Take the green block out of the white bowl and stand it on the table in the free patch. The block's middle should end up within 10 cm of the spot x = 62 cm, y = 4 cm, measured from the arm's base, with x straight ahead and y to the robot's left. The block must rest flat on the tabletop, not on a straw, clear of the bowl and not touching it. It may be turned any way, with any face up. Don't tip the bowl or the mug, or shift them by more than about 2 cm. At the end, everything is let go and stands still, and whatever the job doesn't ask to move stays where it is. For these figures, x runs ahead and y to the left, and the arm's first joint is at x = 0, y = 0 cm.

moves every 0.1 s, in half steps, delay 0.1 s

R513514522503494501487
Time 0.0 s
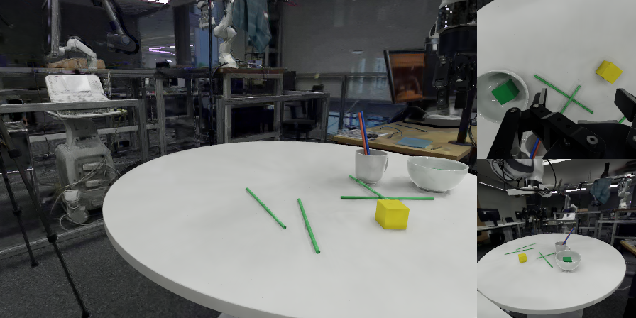C516 R624526418500599489417494445088e651416317

R527528545503486501487
R528528546503486501489
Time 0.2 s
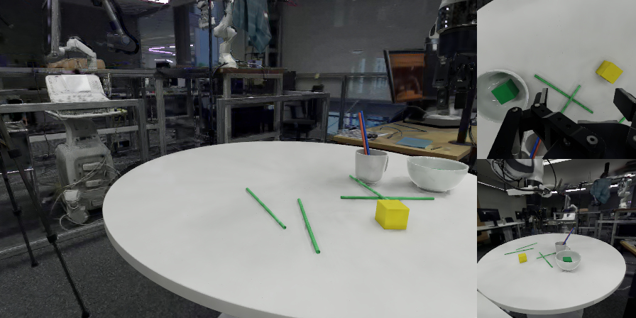C516 R624526418500599489417494444081e651416317

R538538559503482501500
R540540571504480500500
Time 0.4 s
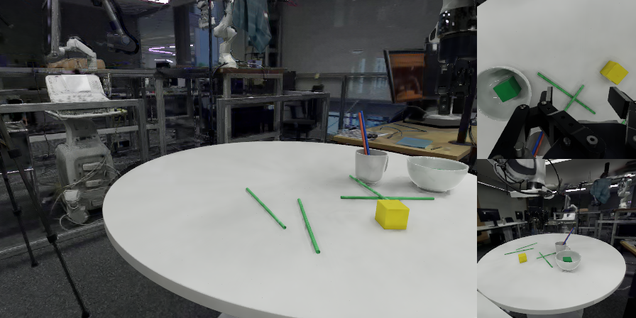C516 R626529421500599490419494441074e650416320

R544542581505478501500
R547546586505476501500
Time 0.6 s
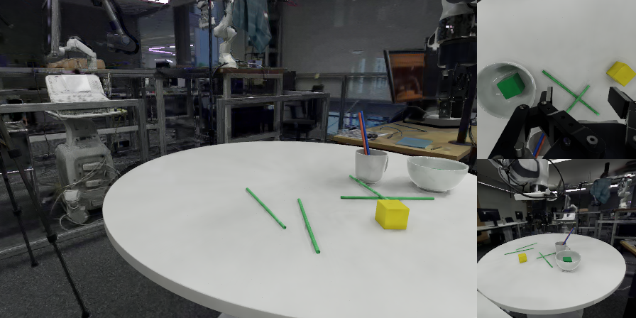C516 R629531425501600491422495437074e649416323

R546550589504476502500
R544552590504476502500
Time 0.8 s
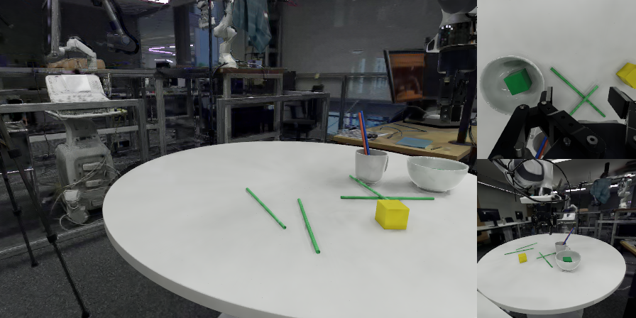C516 R633535430501600493426496433074e647417328

R531540572504482502500
R531542572504482502500
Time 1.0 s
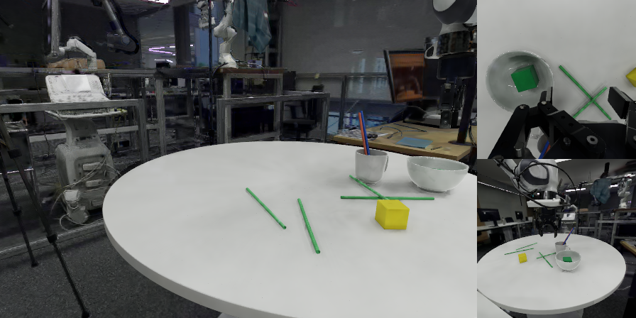C516 R636539435501600494430496429074e645418333

R532542574504480502500
R537548582507476503500
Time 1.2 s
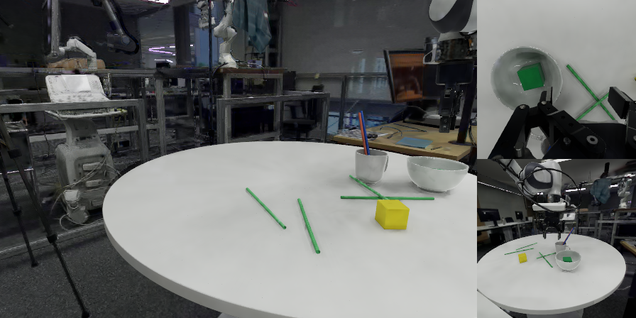C516 R638542439502600494433497426074e644419338

R531538568504482502500
R533546567504482502500
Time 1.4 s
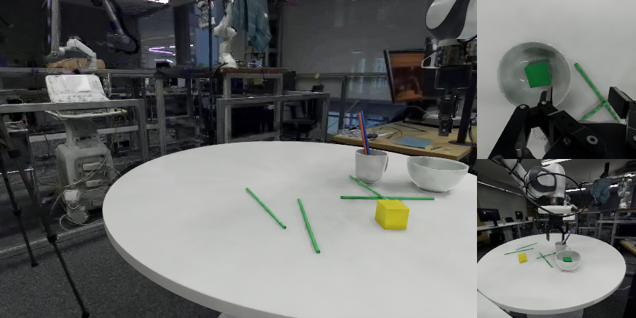C516 R641545444501600496437497422074e642421342

R530548566504482502500
R527548565507480503500
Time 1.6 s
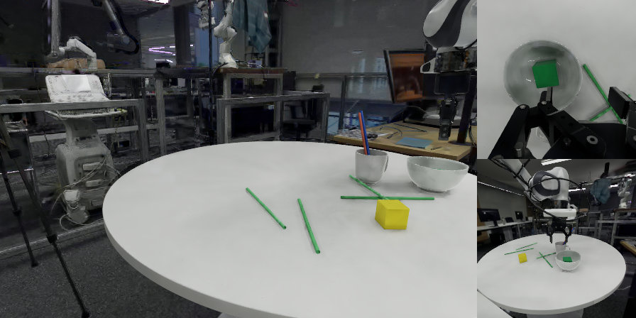C516 R643548447501600496440498420074e641423346

R527546561504482502500
R516532546504488502500
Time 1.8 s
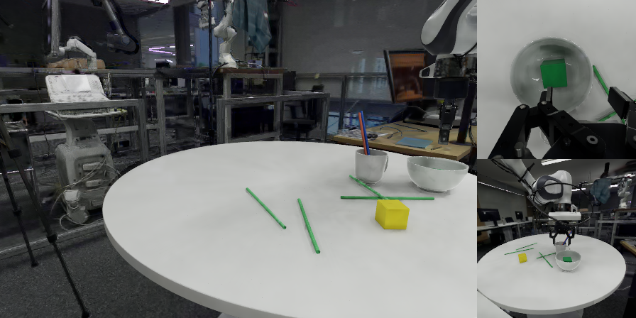C516 R645552451501600497444498417074e640425350

R508528537504490502500
R502524531505490504500
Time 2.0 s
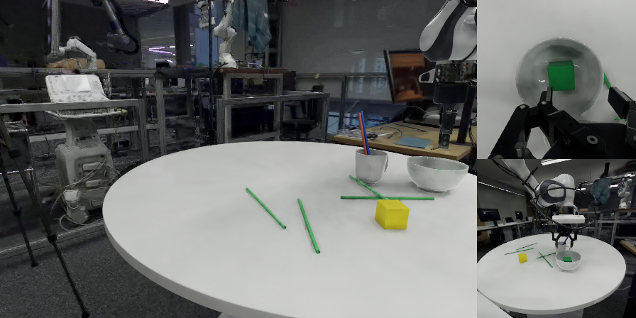C516 R647554453502600497446499416074e640427354

R502524527505490504500
R503522524505492504500
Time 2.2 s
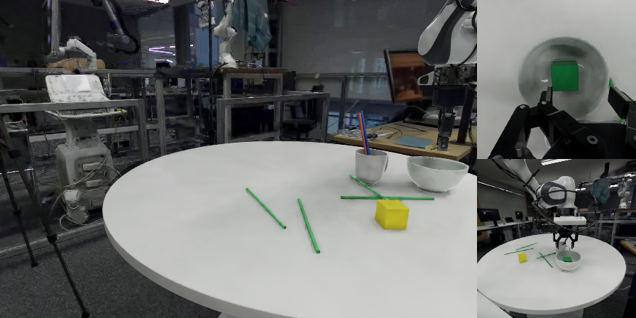C516 R647556454502600498448499414074e639428355

R504522523502494503500
R503520524502494503500
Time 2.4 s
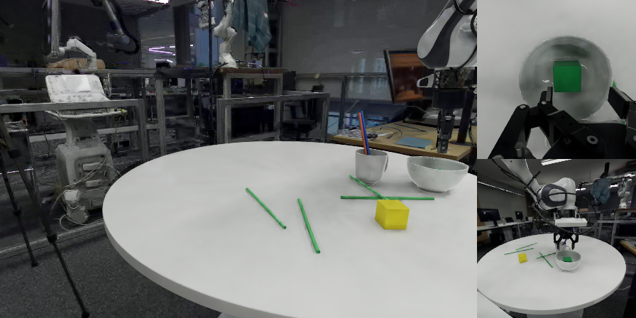C516 R648558455502600498450499414074e639428356

R503520524502494503500
R501520525505494504500
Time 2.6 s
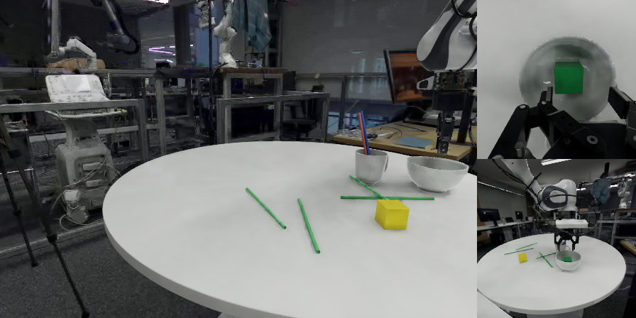C516 R648559455502600498451499413074e639429358

R501514521505494504500
R500508519504496502500
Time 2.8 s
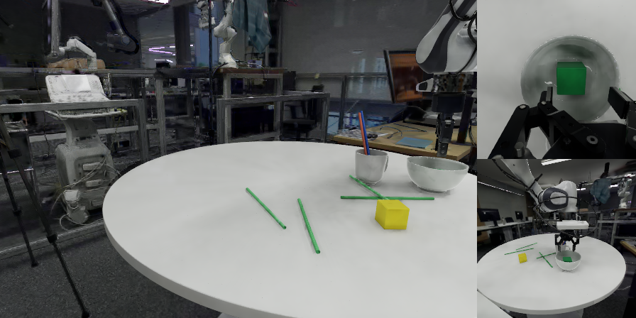C516 R648561456502600499452499412074e639430359

R499504514
R498500515
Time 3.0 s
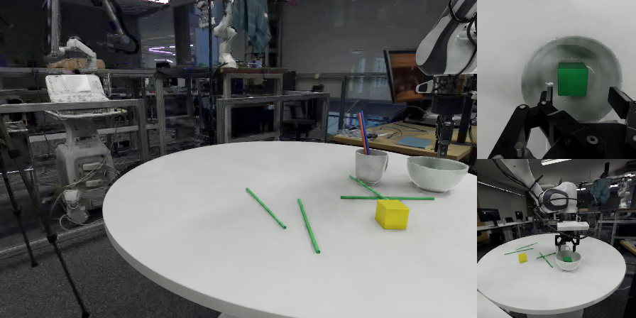C516 R648561456502600499452500412074e639430359

R498500515
R499500514
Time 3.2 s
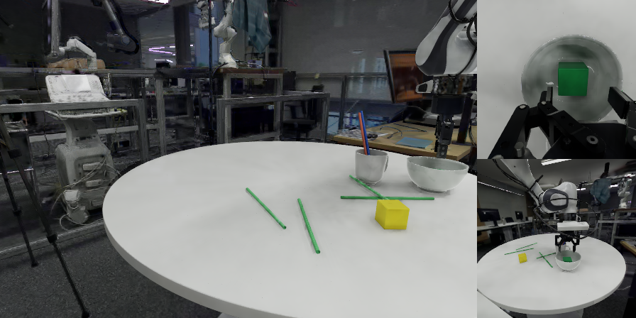C516 R648561456502600499452500412074e639430359

R500500512
R500502507
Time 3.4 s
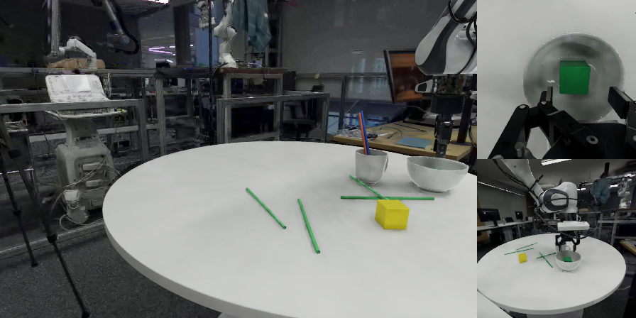C516 R648561457501600500453500412074e639430359

R500502504
hold
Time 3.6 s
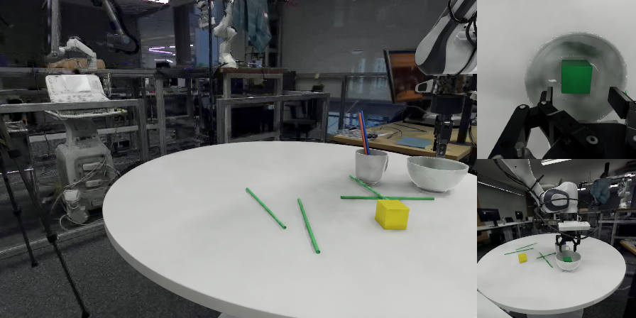C516 R648561458501600500453500412074e639431360

hold
hold
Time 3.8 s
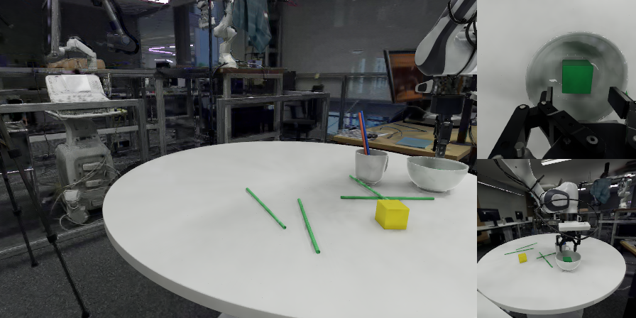C516 R648562458501600500453500412074e639431360

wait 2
R498524497
R499546494
R499546494
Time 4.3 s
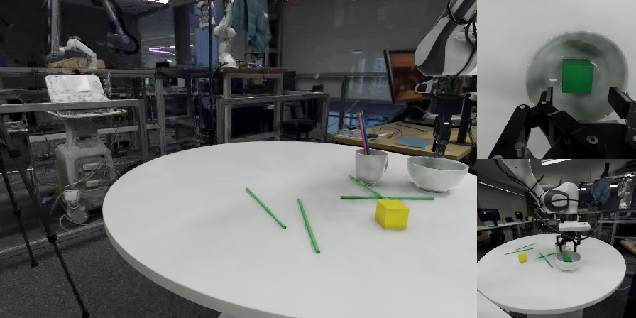C516 R648562458500600500453500412074e639431361

R500554493498498501500
R502552492
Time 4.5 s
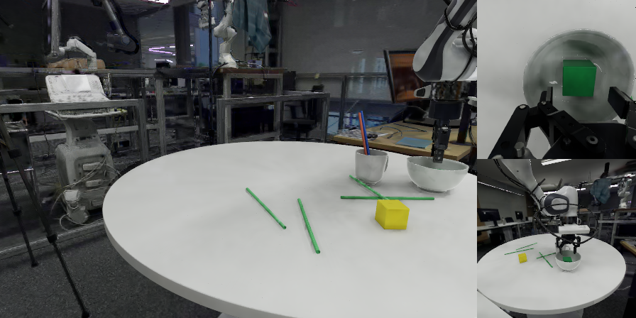C516 R648566458500600500453500412074e638433363

R501546495
R502540496
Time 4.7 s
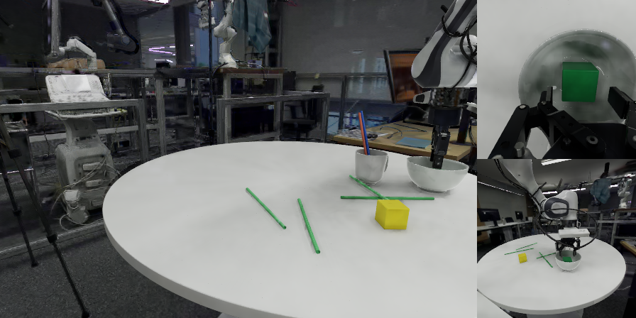C516 R648570458500600500453500412074e638434364

R501528497
R501522497
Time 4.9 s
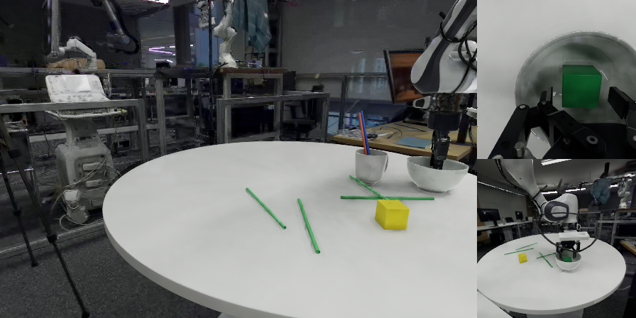C516 R648573458500600499453499411074e638435366

R499518498
R499516498
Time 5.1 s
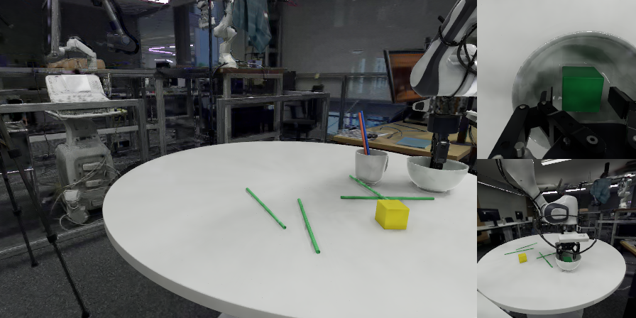C516 R648575458500600499454499411075e638436367

R500518500
R500520500
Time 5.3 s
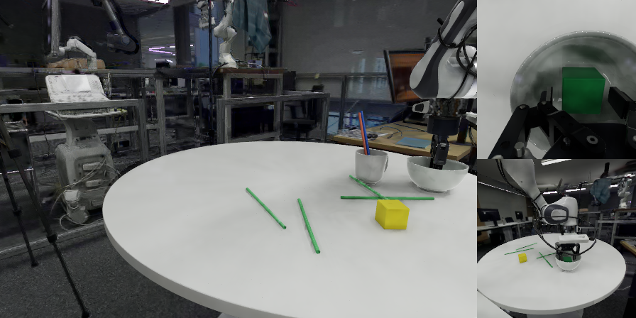C516 R648576458500600500454500411075e638437367

R500518500
R500512500
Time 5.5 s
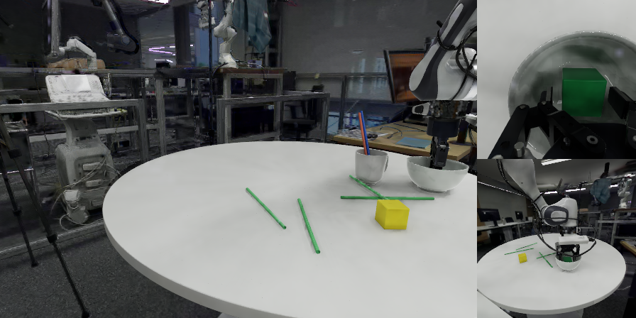C516 R648578457500600500454499411075e638437368

R500506500
hold
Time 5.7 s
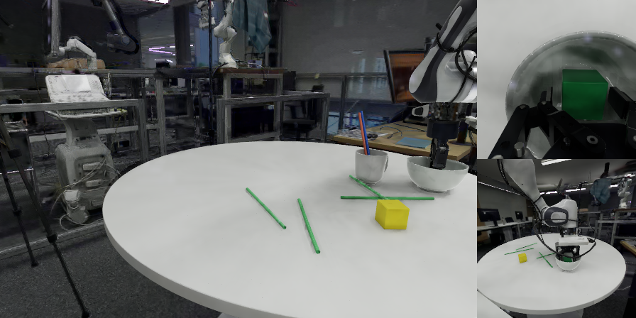C516 R648579457500600499454499411075e638438369

hold
R501500502502500499460
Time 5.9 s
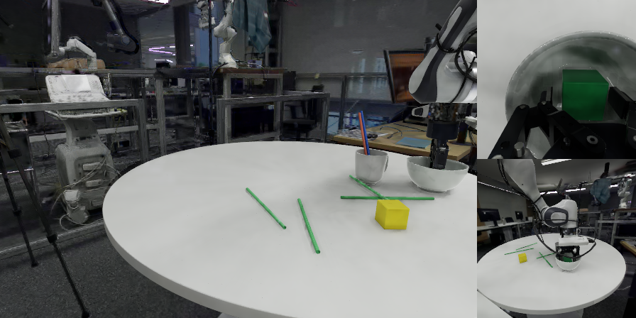C516 R648579457500600500454500411075e638438369

R500500500500500500460
R499500498500500500460
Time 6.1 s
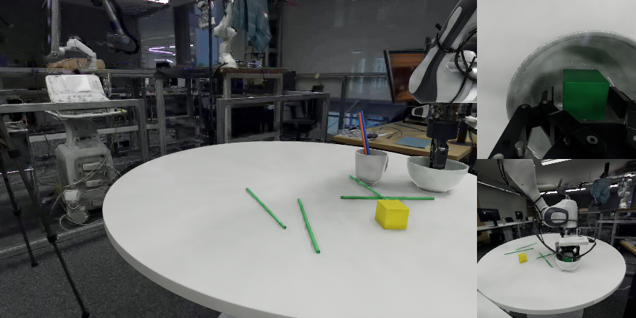C516 R648579458500600500454500411067e638438369

R501500497500500500460
R501500497500500500460
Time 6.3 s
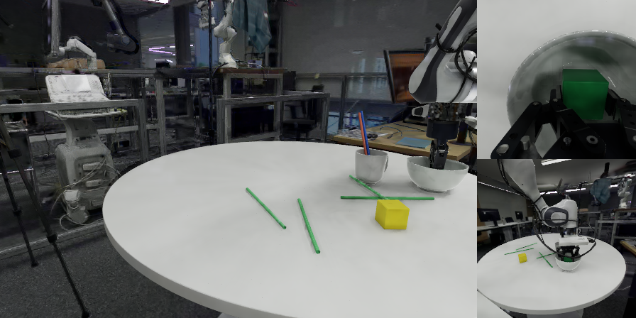C516 R648579458500600500454500411052e638438369

R501500497500500500460
R501500497500500500460
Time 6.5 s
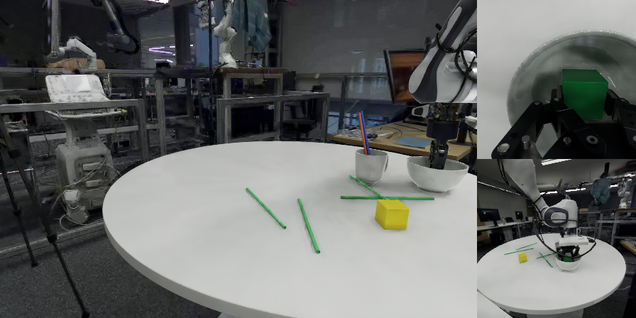C516 R648579458500600500454500411051e638438369

R501500497500500500460
hold
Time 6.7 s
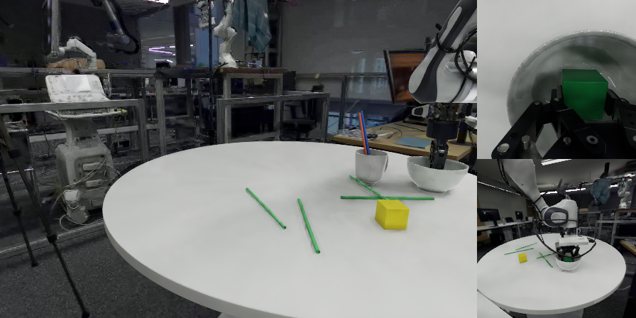C516 R648579458500600500454500411051e638438369

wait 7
R499468498
R498436497
R490392494500488500490
R482354490497476499490
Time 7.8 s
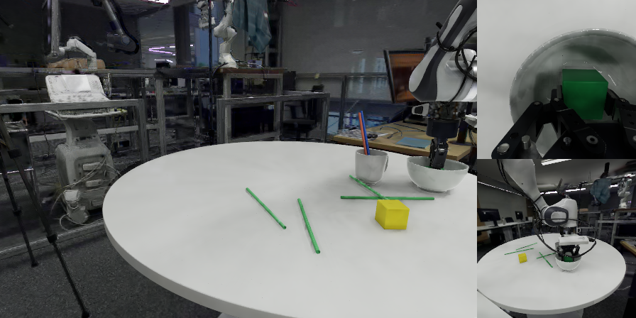C516 R648576458499600501454500411051e638437368

R452344478497464499490
R423348469498456497490
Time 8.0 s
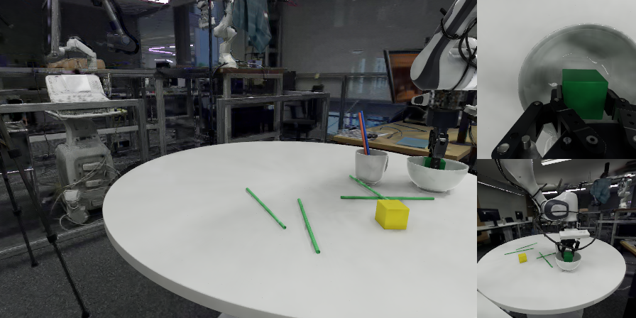C516 R646568459499600501459500409051e639433363

R406388463498458497490
R400428457497462495490
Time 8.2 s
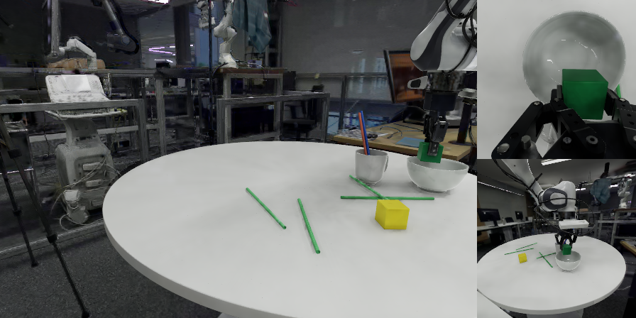C516 R640557459498600501469501405051e639429358

R404460457497464495490
R436478463496474493490
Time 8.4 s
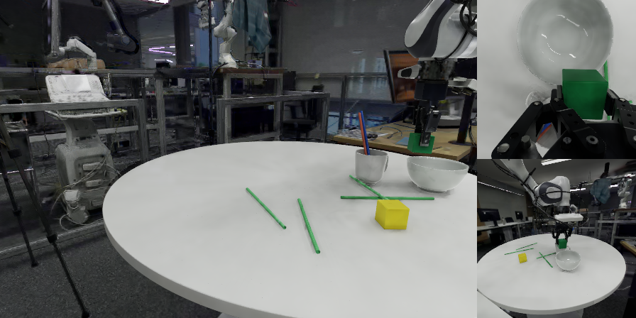C516 R631552457497600502478501402051e638427353

R441486468496474493490
R439488471497474495490
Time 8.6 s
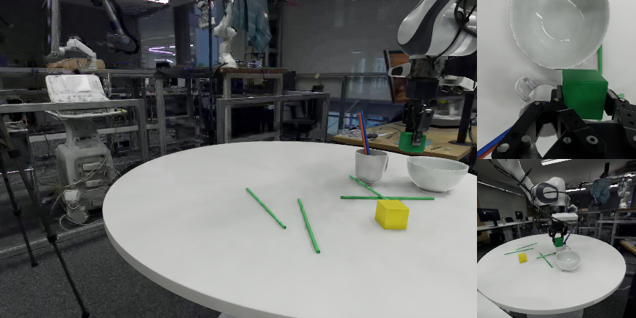C516 R625551455497600501485501401051e637426352

R427486471497470495490
R440486473497476495490
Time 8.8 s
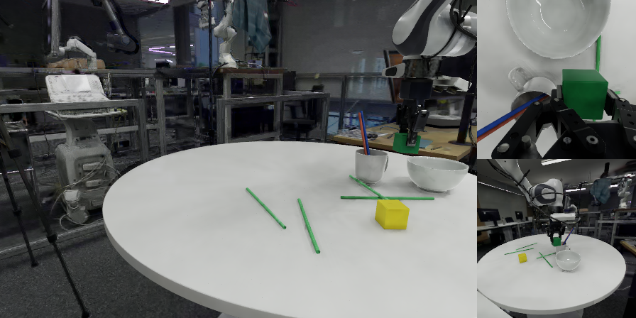C516 R620551453497600501491501400051e636426352

R436488475499474494490
R433492477499474494490
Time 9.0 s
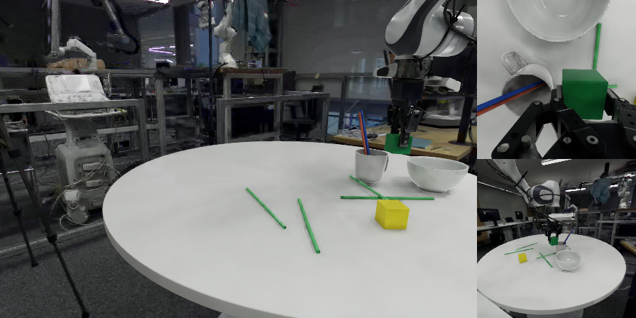C516 R614552452497600500498500400051e635426351

R424494478499470494490
R439494483499476494490
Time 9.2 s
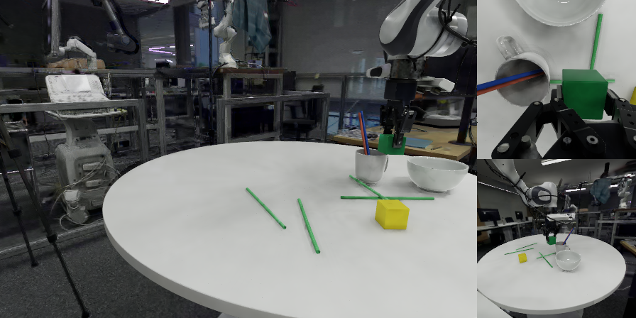C516 R608552450497600500504500400051e634426351

R436500487499476494490
R435506492500474493490
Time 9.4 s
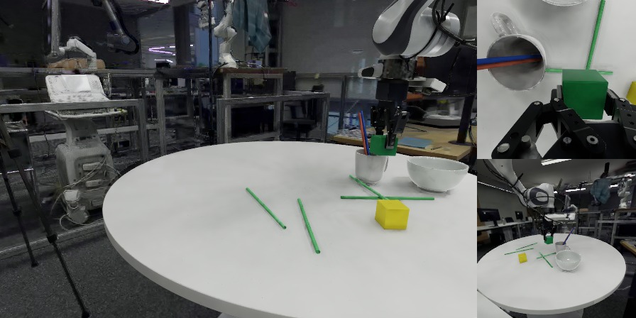C516 R602552448496600500511500401051e633426351

R425512496500470493490
R438510502500476493490
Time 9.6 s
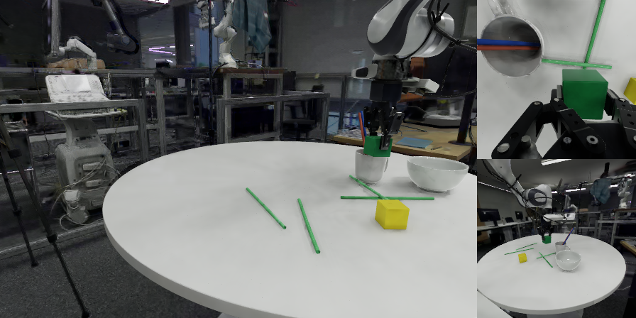C516 R597552446496600499517500401051e631426350

R431516506501474495490
R427520511503474493490
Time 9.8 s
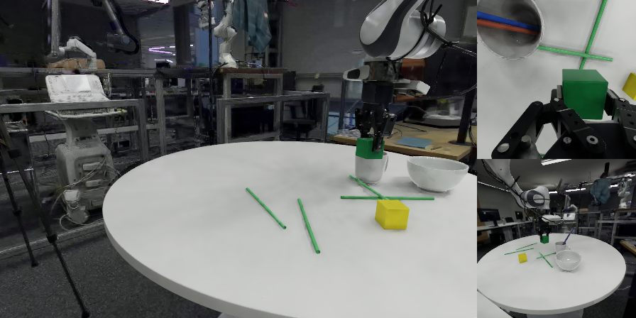C516 R591554445496600499523500403051e630427351

R418526511503470493490
R434522514503476493490
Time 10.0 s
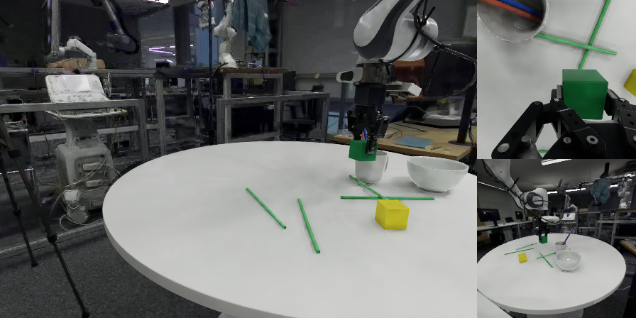C516 R586555444496600499529500404051e628428352

R429528514503476493490
R429532517503474493490
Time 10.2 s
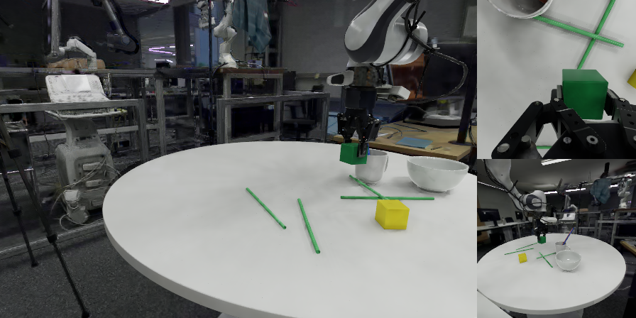C516 R580557443497600498535500406051e626429353

R421538517503470493490
R436532517503476493490
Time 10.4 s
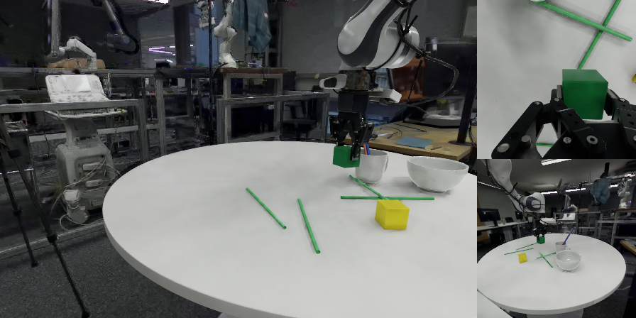C516 R575559443497600498541500409051e624431355

R436542517503474493490
R439552518504474495490
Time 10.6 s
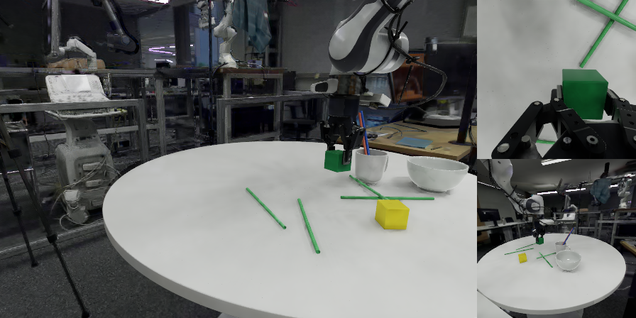C516 R570562442497600498547500412051e622433357

R440558520504472495490
R453548519504478495490
